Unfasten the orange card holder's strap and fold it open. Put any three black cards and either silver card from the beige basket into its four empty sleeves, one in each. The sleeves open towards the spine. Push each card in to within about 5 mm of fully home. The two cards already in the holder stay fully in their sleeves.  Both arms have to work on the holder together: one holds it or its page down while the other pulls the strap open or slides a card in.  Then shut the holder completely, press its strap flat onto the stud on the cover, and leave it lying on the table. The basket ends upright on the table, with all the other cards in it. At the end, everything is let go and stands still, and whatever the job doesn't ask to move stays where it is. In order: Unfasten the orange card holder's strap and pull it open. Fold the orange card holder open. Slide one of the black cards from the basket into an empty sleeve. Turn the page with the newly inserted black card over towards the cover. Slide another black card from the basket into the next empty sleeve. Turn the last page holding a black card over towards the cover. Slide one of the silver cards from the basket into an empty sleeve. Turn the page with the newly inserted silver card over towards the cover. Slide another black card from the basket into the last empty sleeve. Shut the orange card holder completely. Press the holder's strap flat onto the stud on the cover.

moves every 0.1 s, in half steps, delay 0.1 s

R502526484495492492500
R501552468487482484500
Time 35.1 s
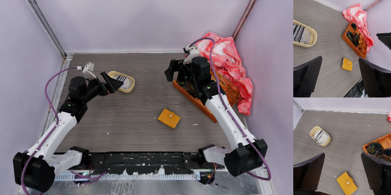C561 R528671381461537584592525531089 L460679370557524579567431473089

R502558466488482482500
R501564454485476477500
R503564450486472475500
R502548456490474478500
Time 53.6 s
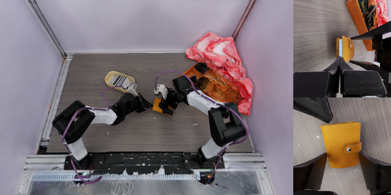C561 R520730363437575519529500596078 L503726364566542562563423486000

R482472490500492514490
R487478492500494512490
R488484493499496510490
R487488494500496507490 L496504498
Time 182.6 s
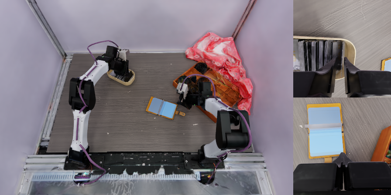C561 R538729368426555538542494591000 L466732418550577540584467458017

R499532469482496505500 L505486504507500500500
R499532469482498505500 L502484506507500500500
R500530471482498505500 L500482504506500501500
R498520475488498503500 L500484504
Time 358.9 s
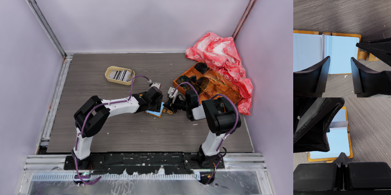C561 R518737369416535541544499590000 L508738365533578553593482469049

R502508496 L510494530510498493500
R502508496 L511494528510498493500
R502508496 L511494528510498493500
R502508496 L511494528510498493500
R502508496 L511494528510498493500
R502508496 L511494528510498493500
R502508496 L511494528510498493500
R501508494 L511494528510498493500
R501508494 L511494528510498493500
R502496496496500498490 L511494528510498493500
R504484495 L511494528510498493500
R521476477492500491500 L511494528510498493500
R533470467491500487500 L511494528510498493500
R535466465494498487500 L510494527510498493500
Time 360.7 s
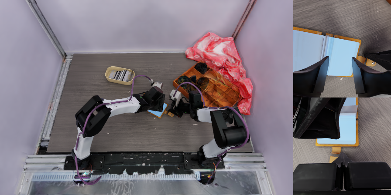C561 R527738358423552537548507588000 L512737366538576553592478466055

R508458502516492502500 L482502516508494512500
R506456506518492502500 L478502514507494515500
R503454512519494504500 L477502512507494515500
R496454517522494505500 L478502510508496519506
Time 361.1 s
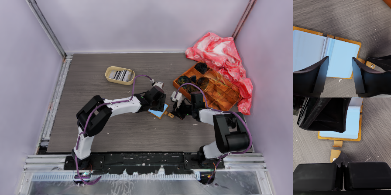C561 R530738355425556535547508588000 L513738366538576553592478466055

R494454523523494506500 L478504507508498523506
R491454527523494506500 L477504505507498526511
R490454528523494506500 L474506505507498529507
R490454528523494506500 L472504504507498526505
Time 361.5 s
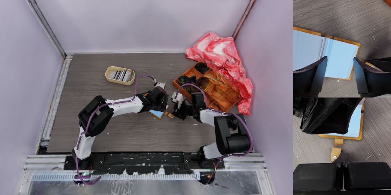C561 R530738354425556535547508588000 L515738366536577553592482464067

R490456528522494507500 L467504507505496523500
R490458528522496507500 L465504508505496518500
R490462528520496509500 L465502508505494518500
R491466527519496507500 L465502508504494517500
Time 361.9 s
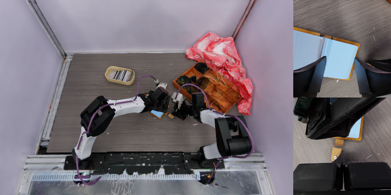C561 R530736355424555535546506589000 L515738366534577554592485463067

R492474524515498505500 L465502508504494517500
R496482519509498503500 L467502507504496517500
R496486517508500502500 L467502507503496515500
R499490513 L468502506504496514500
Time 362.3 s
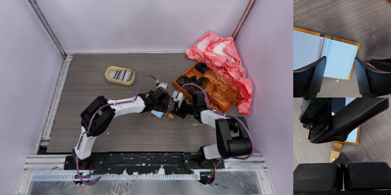C561 R529734357422551537544502590000 L515738366533578554592487463067

R500494507 L473502506503496512500
L476502504501496509500
L481500503502496506500
L487498501
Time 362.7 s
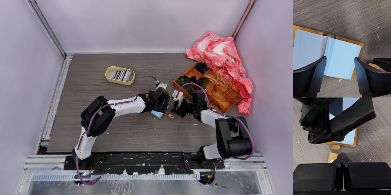C561 R529733358422550538544501590000 L513738366530578555593490463068

L488498500
L488500500
L488500500
L488500500
R502504499 L489500502
R502504499 L491500501
R502504499 L496500500
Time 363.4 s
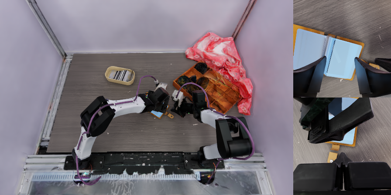C561 R529733358422550538544500590000 L512738366528578556593492464068

hold
R502504499
L503502498
L505502497
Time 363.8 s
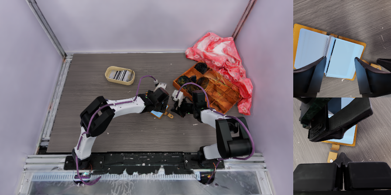C561 R529733358422550538544500590000 L511738366527578557593493465068

L505502497
L505502497
L505500497
L505502497
L503500498
L503500498
L503500498
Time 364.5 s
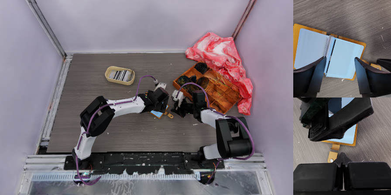C561 R529733358422550538544501590000 L511738366528578556593492465068

L503500498
L503500498
R501502494497504499500 L503496498
R503502491498510501500 L503492498
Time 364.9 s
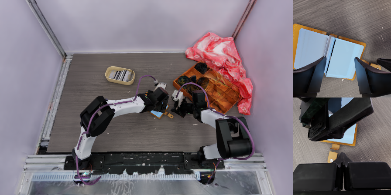C561 R529733358423550538545501589000 L511738366528578556593492465068

R505502485498514501500 L503488498
R504500481500516500500 L503484498
R502500477500516500500 L503484498501506502500
R501500480503518501500 L503486498502510503500
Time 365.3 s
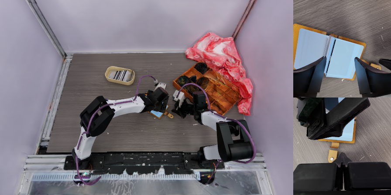C561 R531733357426551544552501586000 L511738366528578556593492465068

R500504478501516502500 L504486500503514508500
R499506477501516502500 L506486498504516509500
R501504480501518502500 L507486500505518508500
R499502479503518501500 L508488502505518508500
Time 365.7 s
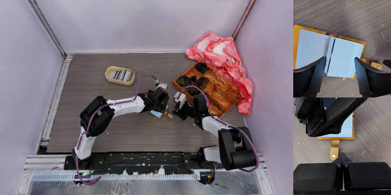C561 R532733355430552550559502581000 L511738366528579555591495460068

R497502485503512501500 L511488502507520507500
R498502489503508501500 L511490502507520507500
R497504495 L512490504508520509500
R496506491 L512492504508520509500
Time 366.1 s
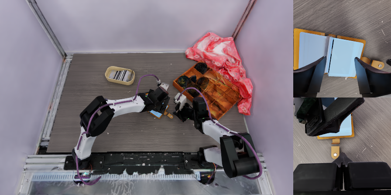C561 R532732354433552554563501577000 L511738366530579554588499453068

R493506490 L512492504508520509500
R493506490 L514494503508520509500
R495504492 L514494503507516507500
R496498498 L514494503506510506500
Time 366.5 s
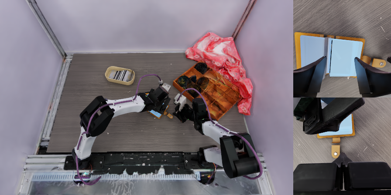C561 R532734353433552554563502577000 L511737366531579553584503446068

R498496501 L514494503507506503500
L514496503506504501500
L513496506
L512496507
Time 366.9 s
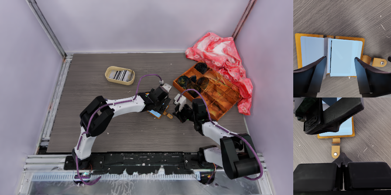C561 R532733353433550555563500577000 L510737366531580552583504445068

L510498505
L512498507
L510498505
L510498505
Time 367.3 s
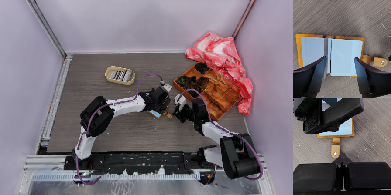C561 R532733353433550555563500577000 L510737366530580552582506444068

L509498506
L509498506
L509498506
L509498506
L509498506
L509498506
L510498505
L512498504
L513500501
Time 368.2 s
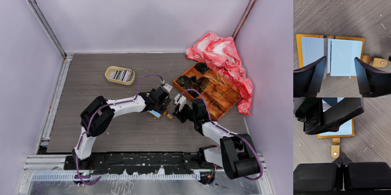C561 R532733353433550555563500577000 L511737367530579553583507444068

L511500498
L505498492
L501502490
L498504489
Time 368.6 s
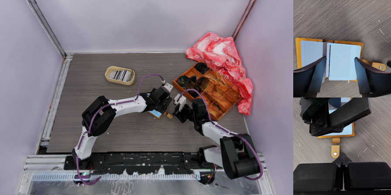C561 R532733353433550555563500577000 L513737368531577555583506445068

L497506488
L496508486495502503500
L493510485495502503500
L492510484493502504500
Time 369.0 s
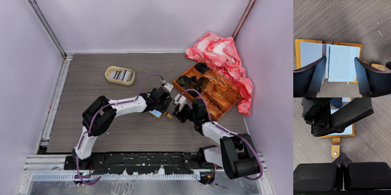C561 R532733353433551554563500577000 L513737369532577556583506445068

L492508484493502504500
L489508483493502504500
L489508483493502504500
L489508483493502504500
L489508483493502504500
L489508483493502504500
L490508485493502504500
L490508485493502504500
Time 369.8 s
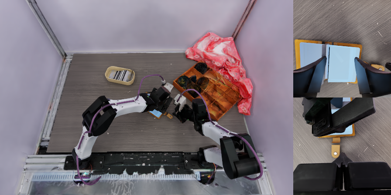C561 R532733353433551554563501577000 L514737369532576556584505445068

L490508485494502506500
L489508486496502505500
L491506489496502505500
L491506489496502505500
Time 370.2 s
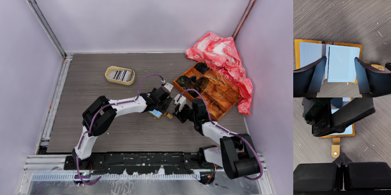C561 R532733353433551554563501577000 L514738368532577556584505446068

L492506488496502505500
L492506491496502505500
L492506491496502505500
L492506491
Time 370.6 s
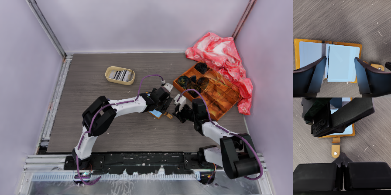C561 R532733353433551554563501577000 L513738368532577556584505446068

L493506493
L494506494
L496506498
L496504498
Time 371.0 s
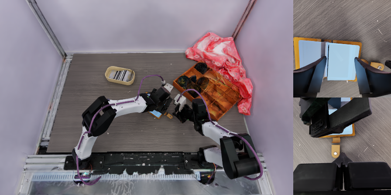C561 R532733353433551554563501577000 L513738367531578555584505445068

L497504499
L497504499
L497504499
L497504499
L497504499
L497504499
L497504499
L497504499
L497504499
L494504502501500502495
L492504503501500502495
L492506503501500502495
L490506507
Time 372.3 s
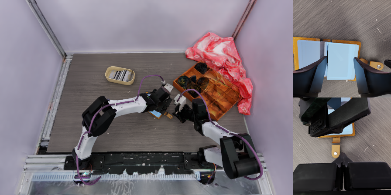C561 R532733353433551554563501577000 L513738367532578554583504445063

L490506507501500502495
L491506508501500502495
L489506509502500503494
L490506511502498503494
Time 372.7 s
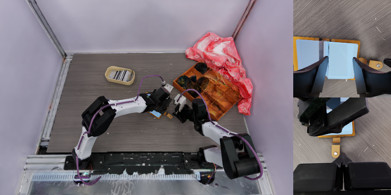C561 R532733353433551554563501577000 L514738366533578553583503444058

L489506512504498502494
L489506509504498502494
L491506508504498502495
L493504507502498503495
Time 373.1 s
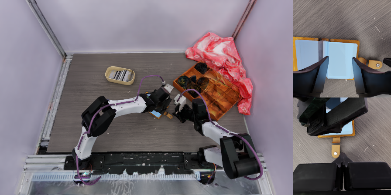C561 R532733353433551554563501577000 L514738366534578553582503443056

L491504508502498503507
L491506508
L491506508
L493504507
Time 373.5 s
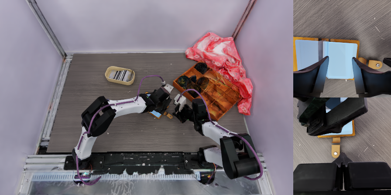C561 R532733353433551554563501577000 L514738366534578553582503443056

L493506507
L493506507
L493504507
L493504507
L493506507
L493506507
L493506507
L493504507
L493504507
L493504507
L493506507
R500500500500500500507 L493502507498498497500
L493500507492498491500
L493498507487500484500
L491494508484498479500
L491492508482498476500
L491488508484496475500
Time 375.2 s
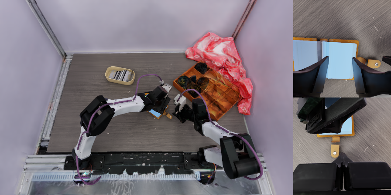C561 R532733353433551554563501577000 L513738366540578547581494442056

L494486509483496473500
L495484510481494471500
L496482512479494471500
L496482512479492471500
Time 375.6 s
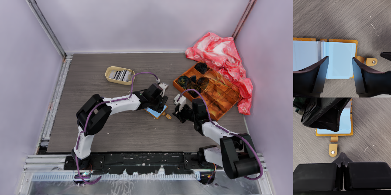C561 R532733353433551554563501577000 L513738365549577540579481442056

R487500501 L496482512480492470500
R475500502 L496482512480492470500
R466500503499502498500 L496482512480492470500
R464496511 L496482512479494471500
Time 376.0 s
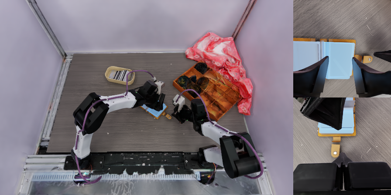C561 R528734351432552551561503579000 L512736366558574533576466444056

R469492518502508496500 L496482512480494473500
R471486526505510497500 L496484512483494473500
R479486526505510497500 L498486511486492478500
R481486526503510498500 L498486511488492482500
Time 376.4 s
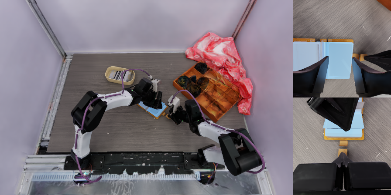C561 R524735350432554550561503579000 L512735366566570527571453448056

R483486525503510498500 L498486511489492483500
R480486525503508498500 L496486512489492483500
R479486523505508497500 L496486512489492483500
R485486521506508498500 L497486514486494483500
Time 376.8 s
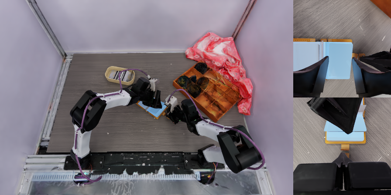C561 R521735351434555551562502578000 L512735366570567524568447450056

R491486520506508498500 L497486514484494479500
R497486521506506501500 L495484515481494474500
R499486520506506501500 L498484516481494471500
R499486520506506501500 L504484517486494475500
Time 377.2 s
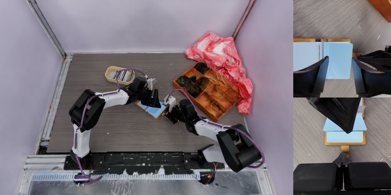C561 R520735351434555551563502578000 L510734366575563520564438454056

R498486518504506500500 L508486516491494482500
R498486518504504500500 L509486518497494488500
R498486516504504500500 L511488517498494489500
R497490509 L511488517499494491500
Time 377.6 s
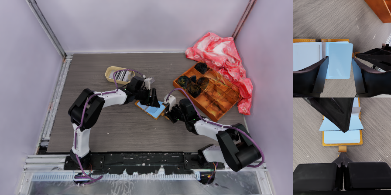C561 R520734353435555554564501577000 L510734366577561518562435457056

R499496503 L511488517499494491500
L511488517499494491500
L510490515500496493500
L509490513502496496500
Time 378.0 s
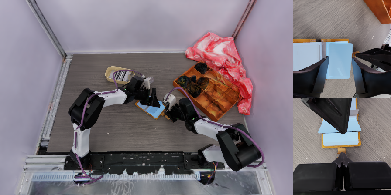C561 R520734354436554554565501576000 L510734366578560517561432460056

L509490513505498497500
L507490515508498497500
L507490515508498497500
L506490513508500497500
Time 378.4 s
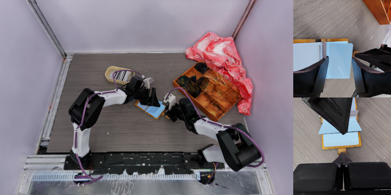C561 R520733354436554554565500576000 L510734366578560517561431461056

L506490513508500497500
L508490512508500497500
L508490512508500497500
L507490510508500497500
L507490510508500497500
L507490510508500497500
L505490511508500497500
R486498504504498502500 L506488513502500492500
R473500510 L504486514499498487500
R462500515506500506500 L503484512494498480500
R460502523506502506500 L500484512492498477500
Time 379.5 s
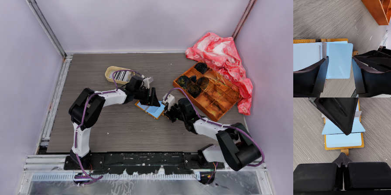C561 R517734353434554552563501578000 L510733367580558516559428463056

R464502528507506507500 L500482507489500476500
R463498531508506509500 L496482505488500474500
R461494532510506508500 L498482501491502479500
R461494532510506508500 L497484499496502486500
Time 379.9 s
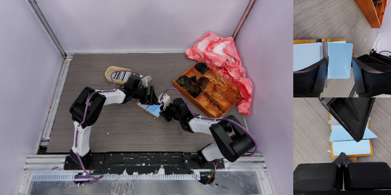C561 R511735355433552552562502578000 L510733368585551515553421469056

R472494527509506506500 L499484498499502491514
R486494523508506505500 L498486497500502493509
R498496516505506504500 L498486497501502494506
R501496513504506502500 L494494494
